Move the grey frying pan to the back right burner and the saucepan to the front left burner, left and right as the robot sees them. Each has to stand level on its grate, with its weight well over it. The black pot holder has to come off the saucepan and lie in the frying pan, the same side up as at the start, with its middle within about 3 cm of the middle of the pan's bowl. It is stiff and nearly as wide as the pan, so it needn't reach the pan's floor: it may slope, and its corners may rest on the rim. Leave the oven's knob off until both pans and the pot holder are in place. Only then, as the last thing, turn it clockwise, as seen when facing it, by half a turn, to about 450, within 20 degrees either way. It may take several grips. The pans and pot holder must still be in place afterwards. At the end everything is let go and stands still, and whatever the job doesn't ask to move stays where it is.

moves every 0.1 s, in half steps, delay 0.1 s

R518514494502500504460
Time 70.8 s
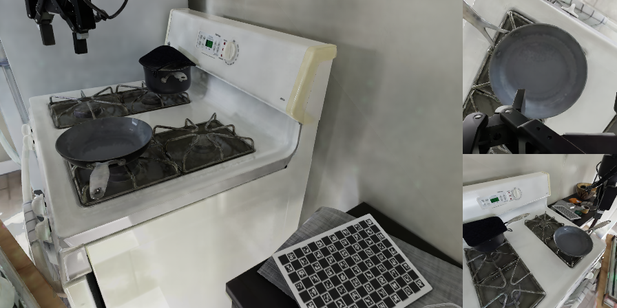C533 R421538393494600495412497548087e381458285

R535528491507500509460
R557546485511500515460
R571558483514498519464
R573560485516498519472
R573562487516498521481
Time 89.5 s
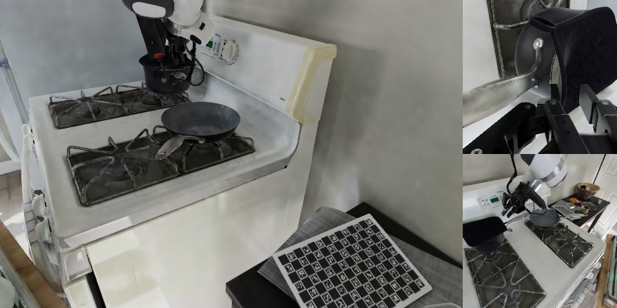C533 R457561485475568569466427560026e416465352

R500498504
R498496500
R498494496
R495496494
R495496494
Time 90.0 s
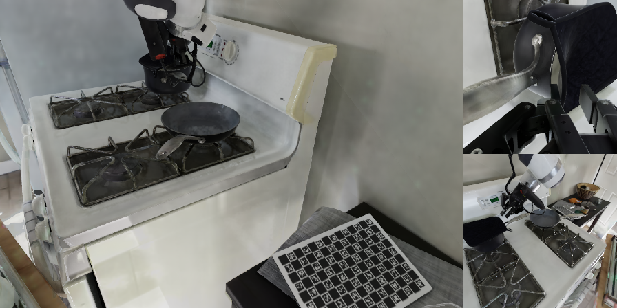C533 R457561486475568569467427559026e417466353

R495498494
R495496494
R495496494
R497498494
R497496494
R499498494
R496504500
R495512509
R493520515
R492526521
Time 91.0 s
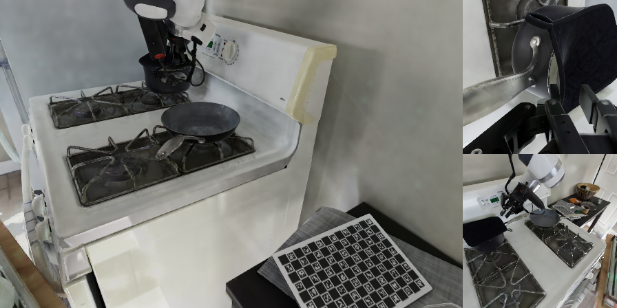C533 R456561487474567569467426559026e417466354

R492532527
R497536532
R500534538
R502534542
R504530544
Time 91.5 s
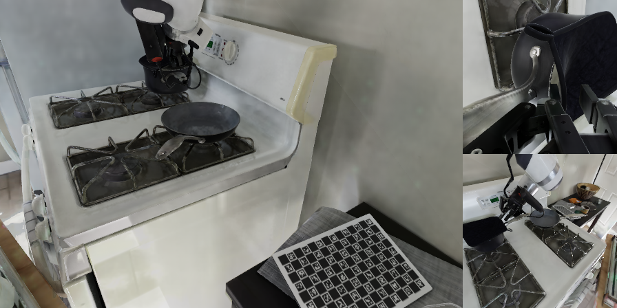C533 R453564489473567569468426559026e417467356

R506528544
R508526541499504494500
R510524539499504494500
R509522535499504494500
R511520531500504496500
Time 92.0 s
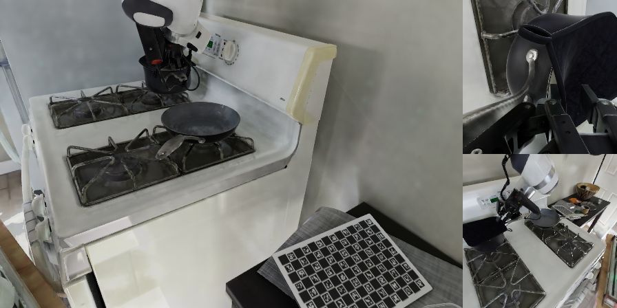C533 R452567492472567568467426559026e417470359

R513518527500504496500
R514516523499504494500
R514516521501504494500
R512514519501504494500
R512514519499504494500
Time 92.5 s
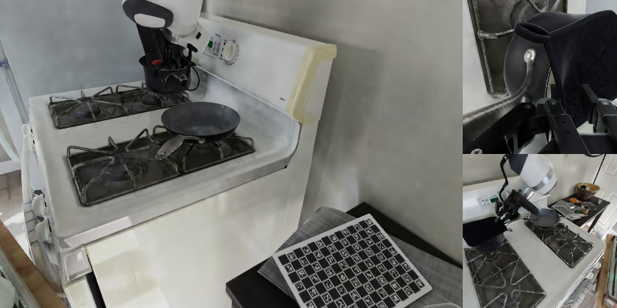C533 R452567494473568569467426559026e417471360

R510514517
R507510513500502498473
R505506508500502498473
R504502502500500500476
R502498498500500500485
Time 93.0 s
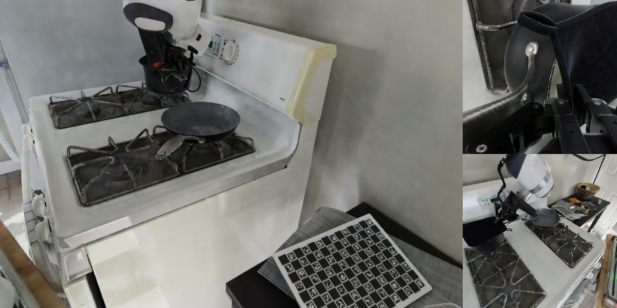C533 R453569496475568569467427560007e418472362

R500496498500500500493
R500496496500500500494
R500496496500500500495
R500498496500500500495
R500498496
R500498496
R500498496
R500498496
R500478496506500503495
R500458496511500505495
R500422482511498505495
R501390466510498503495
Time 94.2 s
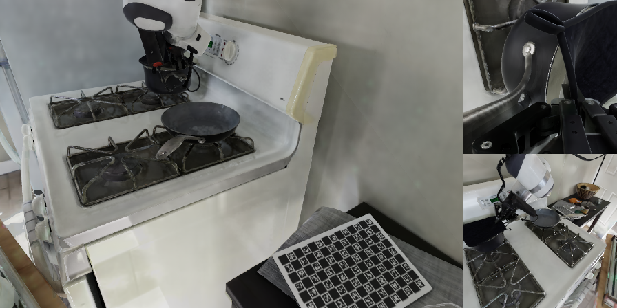C533 R453568496475567570468426559004e417471361

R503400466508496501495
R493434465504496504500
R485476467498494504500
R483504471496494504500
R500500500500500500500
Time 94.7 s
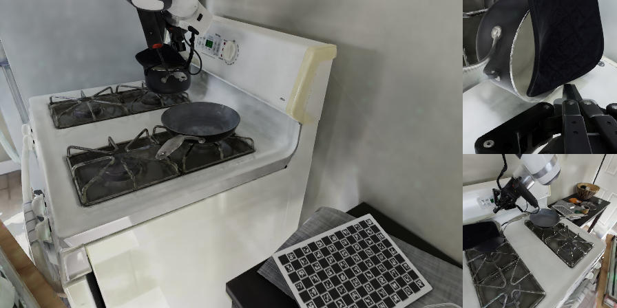C533 R455554495476563574469423555000e416467355

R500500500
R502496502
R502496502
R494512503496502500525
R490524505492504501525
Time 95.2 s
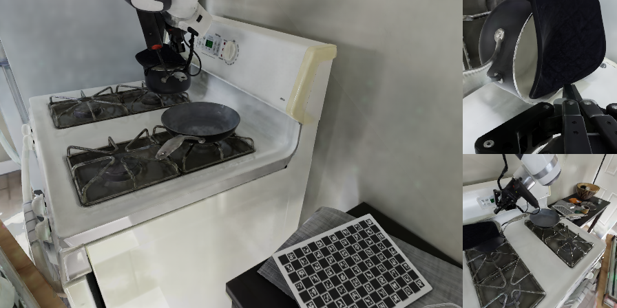C533 R455554494476563574469423556002e416467355

R486532505490506503523
R486538505490506501514
R486540505490506501506
R488538505490504499500
R490534505492504499500
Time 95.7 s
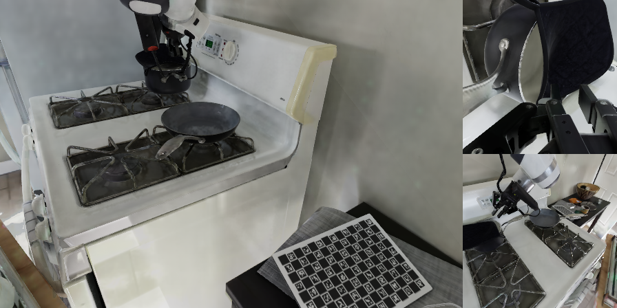C533 R452558494476566571472425560025e416468356

R493530507492504499500
R495530507492504499500
R495528507492504499500
R497522506494502499500
R501516506
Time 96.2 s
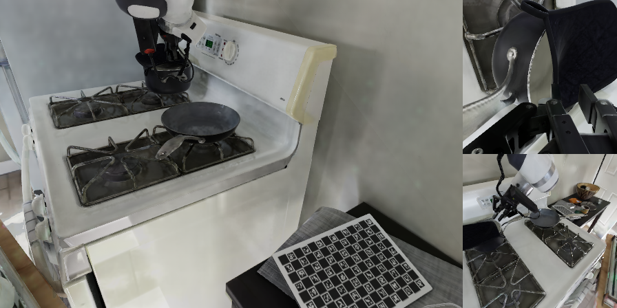C533 R451562494477568569474427563025e416468358

R503512506
R503510508
R503510508
R503508508
R503506508
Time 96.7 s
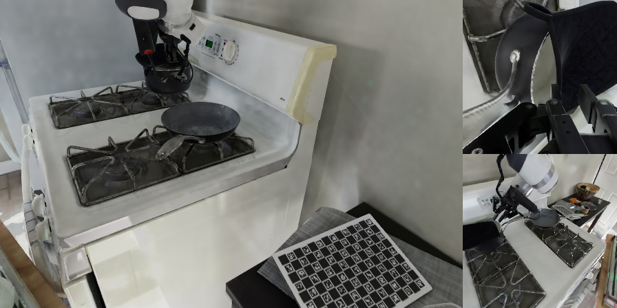C533 R450563494477569568473428564025e415469358

R503502508
R505500506
R504498504
hold
hold
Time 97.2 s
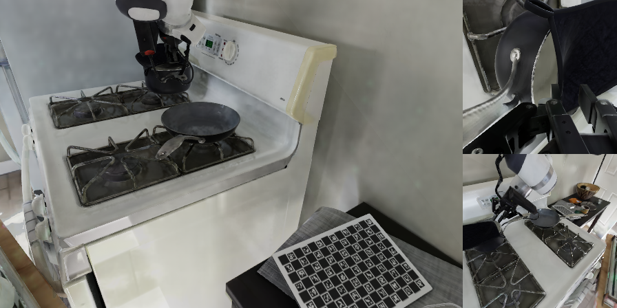C533 R451563495478570568473428564025e415470359

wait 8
R494510505
R491518511
R490526517
R490530523502502500500
R491530529
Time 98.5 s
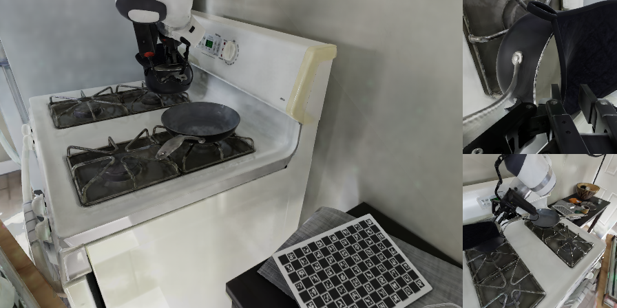C533 R450566496477570567473429565025e415471361

R493526533
R495518529
R499514528
R500510526
R500508524
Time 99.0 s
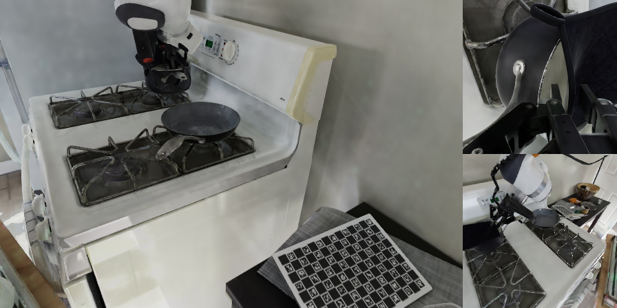C533 R448571499477571567473429565025e416474364

R498508524
R498510524
R498508522
R500506520
R502502516
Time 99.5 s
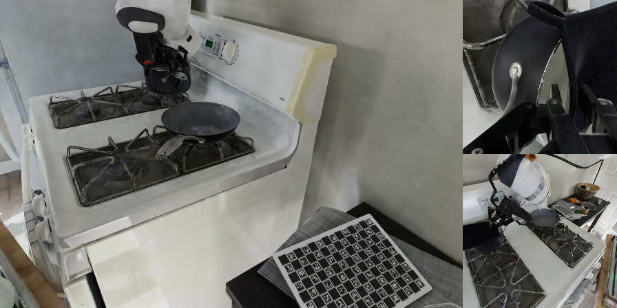C533 R448573502477571567473429565025e416475366

R501500514
R501498512
R501498510
R501498510
R503498508
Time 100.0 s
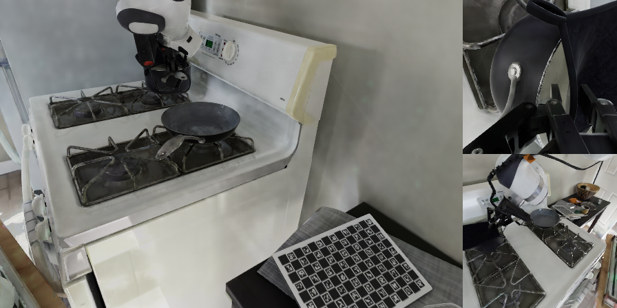C533 R448573503478570568473429565025e416476367

R503498508
R502498504
hold
hold
hold
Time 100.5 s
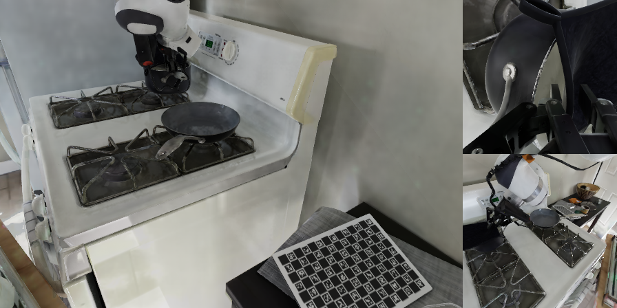C533 R447573504479569569474428564025e416476367

hold
hold
hold
hold
hold
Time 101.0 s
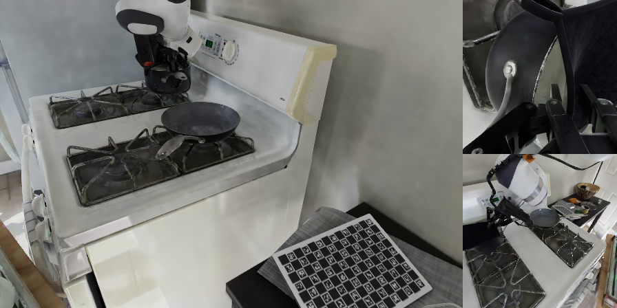C533 R448573504479569569474428564025e416476367

hold
R498500500500500500475
R500500500500500500475
R500500500500500500477
R500500500500500500486
R500502498498500500492
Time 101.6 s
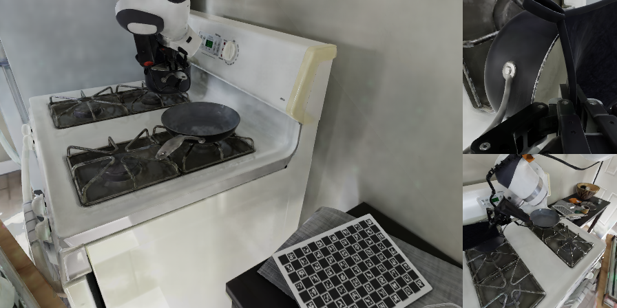C533 R448572504478569569473428564006e416476367

R502506496498500500493
R502506496498500500494
R501506494498500500495
R501506494
R501506494
R501506494
R501506494
R501490494502500502495
R501474494509500505495
R503452488513500507495
R502430482515500507495
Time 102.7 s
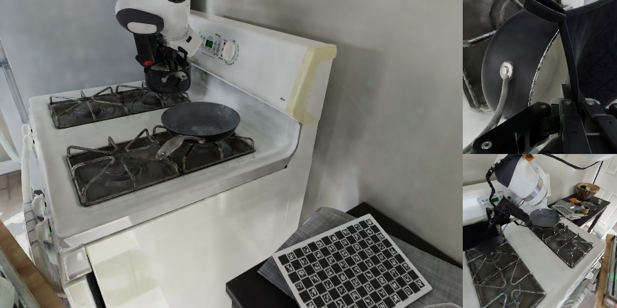C533 R448571504478567571474426562004e417476366

R499404472517498506495
R493380469519496506495
R487394471516496504495
R480420476510496503495
R474450482506496501495
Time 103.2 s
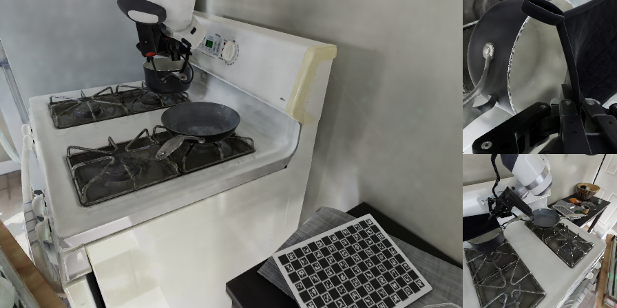C533 R451559501477562575477421557005e417471361

R473470489504494502495
R475478492504496502495
R479476494504496502495
R484474496504496502495
R489478495
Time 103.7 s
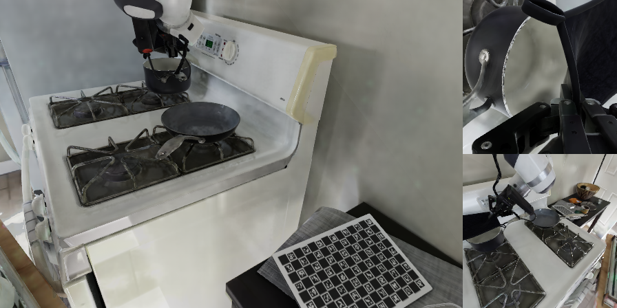C533 R448557500476561575477421557005e416469359

R496486496
R500496498
hold
R502506502
R502504504
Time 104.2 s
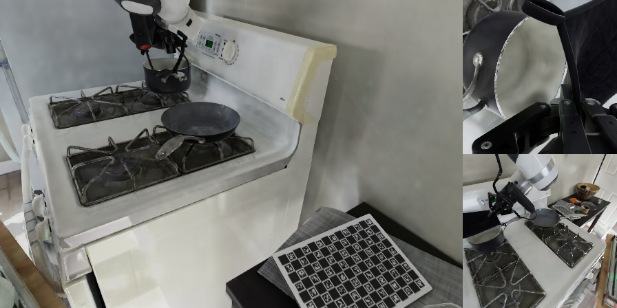C533 R448555499475560576476420555005e416468357

R502502504
R500502504
R500502504
R502502504
R502502504
R502502504
R510502479
R516500452
R523500424500498498495
R523494401
R520486390
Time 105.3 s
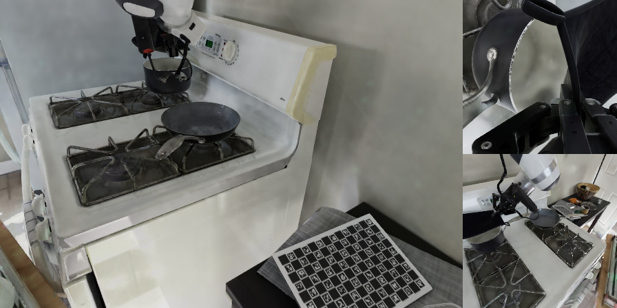C533 R451557493475560576476420555005e416466354

R509484409
R507484405
R509486401498498498495
R512490392
R509490409
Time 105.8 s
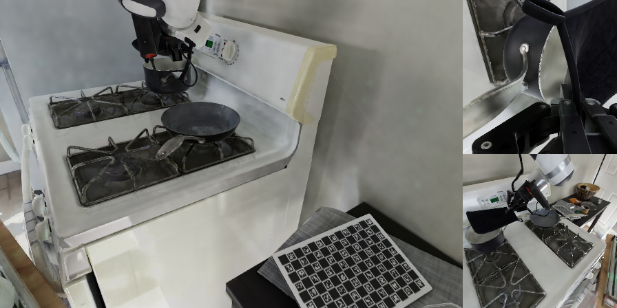C533 R456556478475561576475421556005e416461345

R513490406500498498495
R517490404
R520492396500496498495
R516492414
R520492414
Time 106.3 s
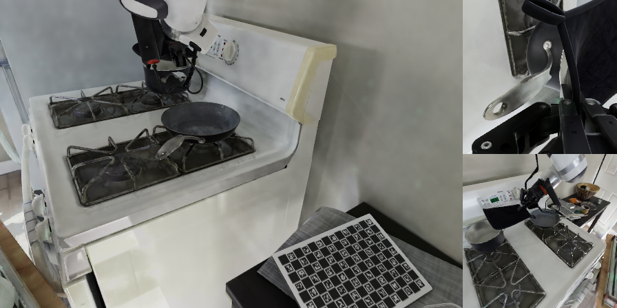C533 R461555464475561576474421555005e414457336

R522494410498496496495
R529496401496496496495
R520496418
R524494417
R528496417
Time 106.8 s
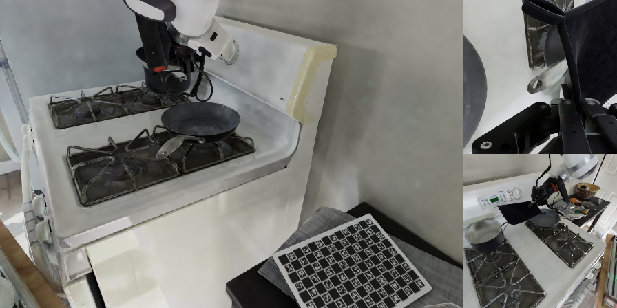C533 R467555451475561575473421555005e413455329

R536500408498496498495
R529500423
R533500423
R537500422496496496495
R542502416496496496495
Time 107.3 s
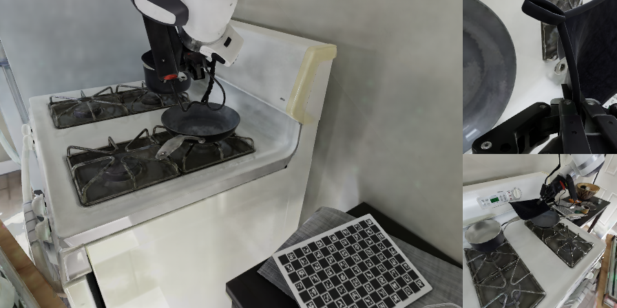C533 R475556439475561575472421555005e413454325

R534500431
R535506428
R537512426498496498495
R541516424496494498495
R543536428496496498495
